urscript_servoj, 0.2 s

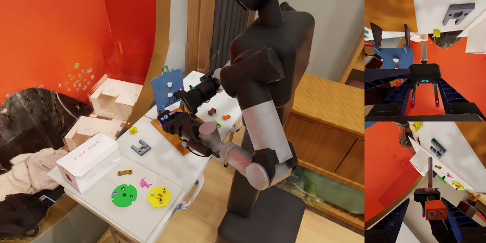R joints -43 -38 78 -104 -113 -12 -27, 314 144 191, 41 87 -26, -71 12 -70, 85. L joints 32 29 -21 -127 115 -7 11, 332 171 191, 92 -26 -29, 26 96 -2, 62. Camera -172 843 942, 38 -62 -68, -85 -53 0
servoj([-0.7435, -0.6633, 1.3557, -1.8080, -1.9735, -0.2176, -0.4677]) # right
rq_move(45) # right
servoj([0.5515, 0.5015, -0.3707, -2.2099, 2.0050, -0.1276, 0.1992]) # left
rq_move(102) # left

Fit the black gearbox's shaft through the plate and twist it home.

servoj([-0.7467, -0.6597, 1.3560, -1.8063, -1.9742, -0.2179, -0.4680]) # right
rq_move(42) # right
servoj([0.5557, 0.4845, -0.3686, -2.2196, 2.0275, -0.1295, 0.1665]) # left
rq_move(203) # left
